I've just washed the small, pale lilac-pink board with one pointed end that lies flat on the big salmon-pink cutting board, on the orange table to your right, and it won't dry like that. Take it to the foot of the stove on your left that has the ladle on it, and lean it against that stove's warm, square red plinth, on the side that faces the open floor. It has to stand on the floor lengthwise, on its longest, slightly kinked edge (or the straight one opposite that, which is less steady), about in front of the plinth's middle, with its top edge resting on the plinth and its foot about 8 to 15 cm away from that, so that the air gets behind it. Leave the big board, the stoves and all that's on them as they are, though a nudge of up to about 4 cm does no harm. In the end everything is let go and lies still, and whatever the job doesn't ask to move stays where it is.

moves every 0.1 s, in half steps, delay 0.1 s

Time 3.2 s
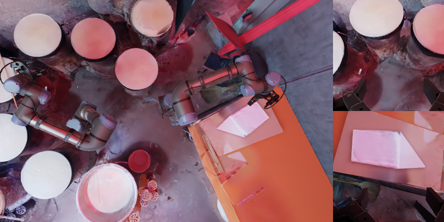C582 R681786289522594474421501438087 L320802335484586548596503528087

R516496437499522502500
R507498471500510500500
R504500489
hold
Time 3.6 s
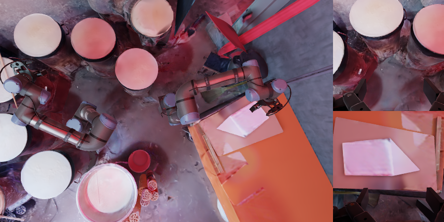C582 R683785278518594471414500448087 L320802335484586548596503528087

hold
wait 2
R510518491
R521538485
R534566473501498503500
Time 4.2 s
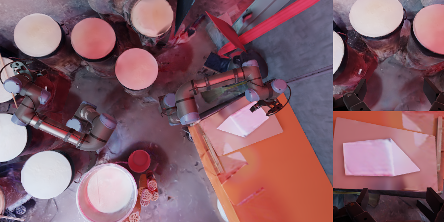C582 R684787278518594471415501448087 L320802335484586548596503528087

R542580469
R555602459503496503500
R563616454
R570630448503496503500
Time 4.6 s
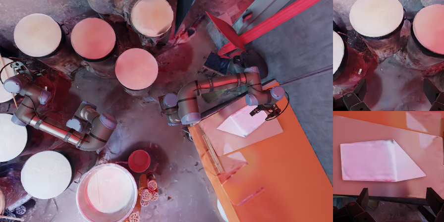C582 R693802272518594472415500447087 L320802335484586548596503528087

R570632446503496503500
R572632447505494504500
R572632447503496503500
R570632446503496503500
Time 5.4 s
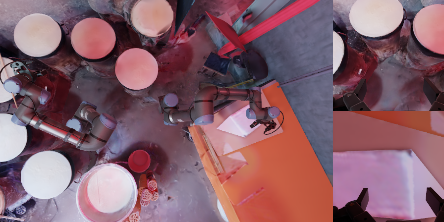C582 R719849252516596477418500442087 L320802335484586548596503528087

R551592462504496501500
R539570472
R534560474
R518534486
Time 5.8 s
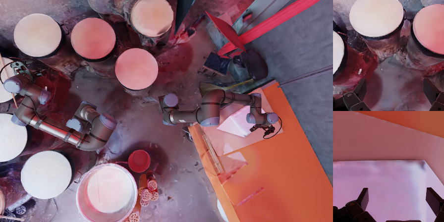C582 R727865246516596479420500441087 L320802335484586548596503528087

R507516492
hold
hold
R513516484
R526532467
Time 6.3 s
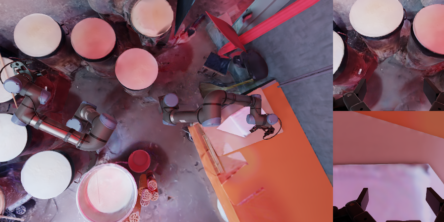C582 R729868244516596479420500441087 L320802335484586548596503528087

R540552447
R547560439
R548564437
R547566441
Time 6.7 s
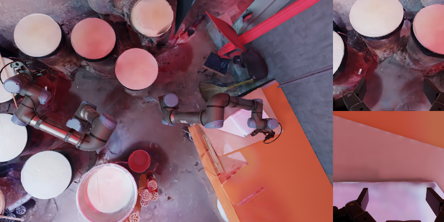C582 R736877235516596479420500441087 L320802335484586548596503528087

R530562460
R518558475
R505550491
R500550496
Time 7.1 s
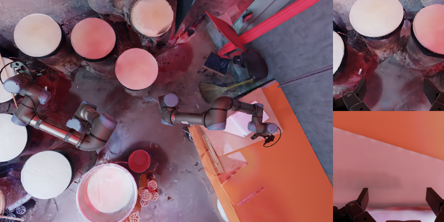C582 R742887228516596479420500441087 L320802335484586548596503528087

R493536508
R485526516
R478512534501498503500
R476498544
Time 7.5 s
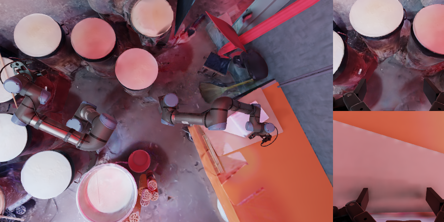C582 R740894230515597479420500440087 L320802335484586548596503528087

R468492571500494500500
R462492588500492500500
R454494602500490500500
R454492602500492500500
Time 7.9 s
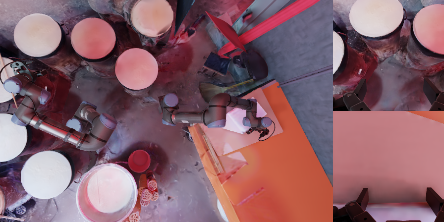C582 R734893243516597480422499437087 L320802335484586548596503528087

R453494604500492500500
R456494603500490500500
R462494586500492500500
R470494572500494500500
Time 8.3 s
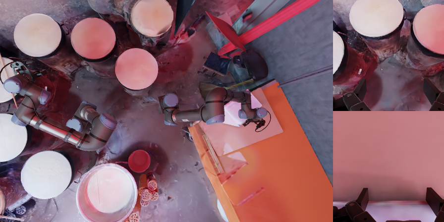C582 R726892261517597480426499433087 L320802335484586548596503528087

R482496540
R493498519
hold
hold
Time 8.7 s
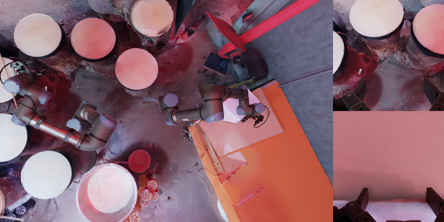C582 R723891268517597481427499432087 L320802335484586548596503528087

R500482500
R500464500
R492434510503502493500
R481418521507506483500
R451428550511514466500
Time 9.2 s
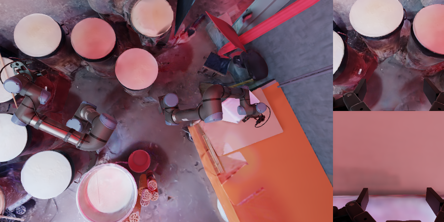C582 R722884269519596482426502432087 L320802335484586548596503528087

R429450571514520452500
R415464587518524443500
R415464587518524443500
R413464586518524443500
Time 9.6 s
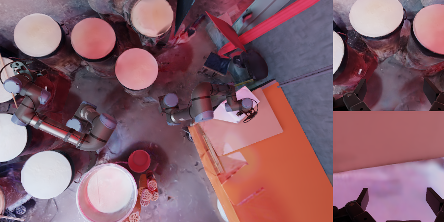C582 R709874282545588486423531443087 L320802335484586548596503528087

R413464586518524443500
R414466584518524443500
R412468584518524443500
R408484576517522444500
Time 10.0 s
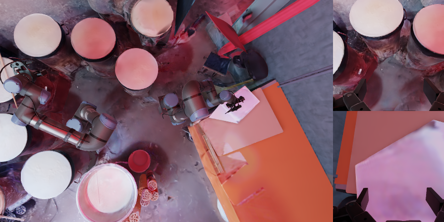C582 R693868298572568486433563460087 L320802335484586548596503528087

R404498570517522444500
R414516555516520453500
R422522545517516457500
R446522528512512470500
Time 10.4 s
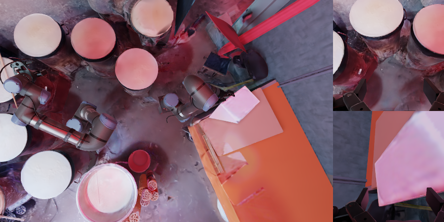C582 R677868310589542482454586476087 L320802335484586548596503528087

R458516520507508477500
R481506510502504490500
R492504505
hold
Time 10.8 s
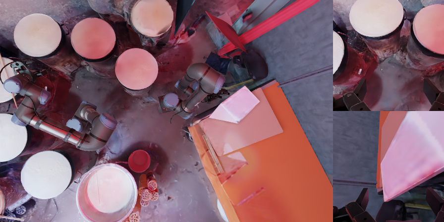C582 R670870313593531479465592482087 L320802335484586548596503528087

hold
hold
R499510497502504494474
R498522495505506487474
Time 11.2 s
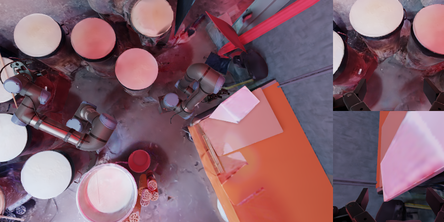C582 R670871313593531479465592482087 L320802335484586548596503528087

R496542494509510478476
R495554492512514470492
R494562489513516466500
R494564487516518465500
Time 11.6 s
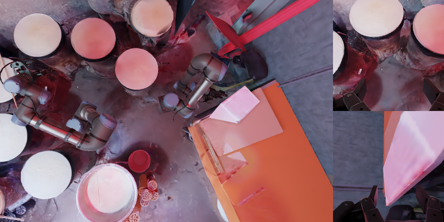C582 R669878312595518474478597490062 L320802335484586548596503528087

R504560484512518468500
R514554480512518470500
R534534474505516481500
R546520471504514491500
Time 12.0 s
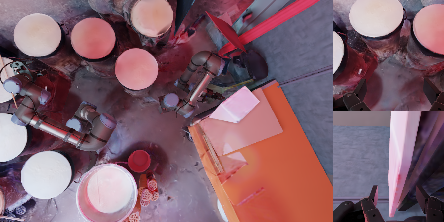C582 R671888309593502464498600499062 L320802335484586548596503528087

R555504470501512498500
R555502470500510500500
R549498474500508500500
R541500477500508500500
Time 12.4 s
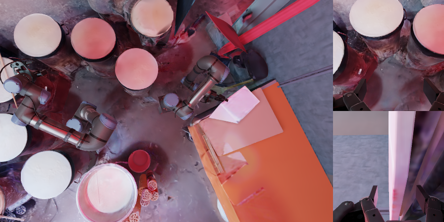C582 R680890304590500457500600500062 L320802335484586548596503528087

R523498490503506499460
R508498495500502500460
R500498500500500500460
R500498500500500500460
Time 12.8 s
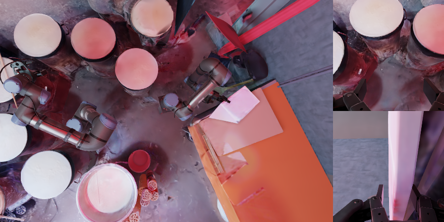C582 R684890302589500455500600500036 L320802335484586548596503528087

R500500500500500500471
R500500500500500500478
R500500500500500500478
R500500500500500500478
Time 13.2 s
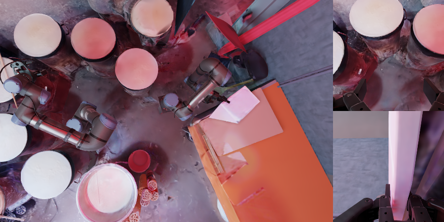C582 R684890302589500455500600500022 L320802335484586548596503528087

hold
hold
hold
hold
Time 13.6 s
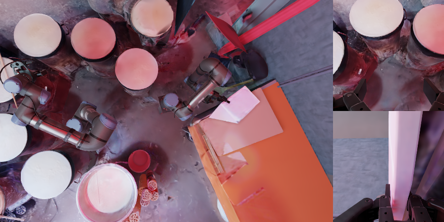C582 R684890302589500455500600500022 L320802335484586548596503528087

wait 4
R500482500
R500464500
R500430500
R500410500
R498390512502498501490
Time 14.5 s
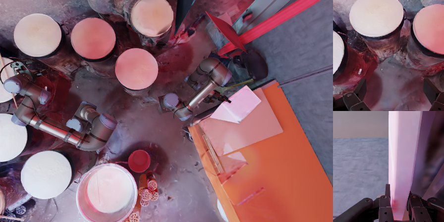C582 R684882302589500455500600500022 L320802335484586548596503528087

R496388522503496503490
R491388557505490510490
R486392580507486516490
R481398611507480520490
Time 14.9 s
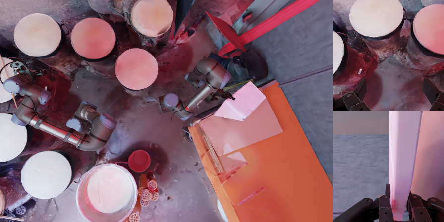C582 R683862308591505459495600501022 L320802335484586548596503528087

R480406612510480519490
R485440578506486513490
R485446571508488514490
R488466547505492510490
